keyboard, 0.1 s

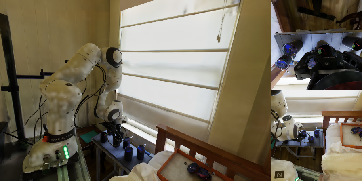R -117 621 811, 1 100 2, -77 0 64, 62. Camera 556, 2 22 97, 100 -7 0

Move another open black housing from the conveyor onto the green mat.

> a17 r8 w17 x40
